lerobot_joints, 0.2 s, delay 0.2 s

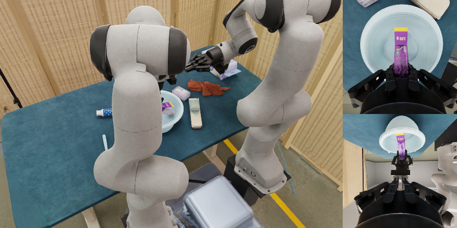R joints -17 0 -8 -145 69 90 -11, 417 -181 265, 13 97 -21, -99 13 0, 10. L joints -42 10 9 -133 11 137 4, 429 5 117, 0 18 -98, -100 0 0, 37. Camera -351 362 942, 60 -35 -72, -51 -86 0
{"right_j1.pos": -17.0, "right_j2.pos": -0.3, "right_j3.pos": -8.0, "right_j4.pos": -144.6, "right_j5.pos": 69.2, "right_j6.pos": 89.8, "right_j7.pos": -10.8, "right_grip.pos": 12, "left_j1.pos": -41.5, "left_j2.pos": 9.6, "left_j3.pos": 8.9, "left_j4.pos": -133.4, "left_j5.pos": 10.7, "left_j6.pos": 136.8, "left_j7.pos": 4.3, "left_grip.pos": 44}

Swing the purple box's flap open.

{"right_j1.pos": -17.0, "right_j2.pos": -0.3, "right_j3.pos": -8.0, "right_j4.pos": -144.6, "right_j5.pos": 69.2, "right_j6.pos": 89.8, "right_j7.pos": -10.8, "right_grip.pos": 12, "left_j1.pos": -39.3, "left_j2.pos": 5.2, "left_j3.pos": 11.1, "left_j4.pos": -138.6, "left_j5.pos": 12.0, "left_j6.pos": 138.5, "left_j7.pos": 7.8, "left_grip.pos": 43}
